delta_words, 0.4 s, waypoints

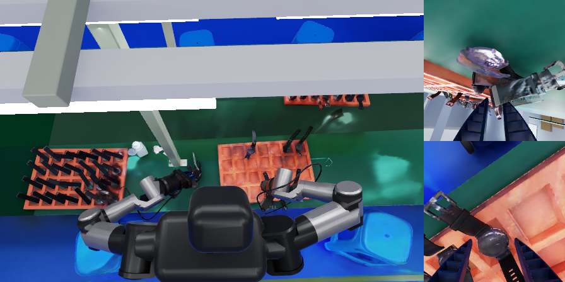R 288 1306 200, 0 100 3, -86 -1 51, 56. L -109 1283 290, 57 69 43, -75 24 61, 18. Camera 1344, -1 94 35, 100 1 0

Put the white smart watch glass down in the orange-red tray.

R left 2 up 115 away 51 tipaway 0 open 1 L left 1 up 75 tipaway 0 close 18
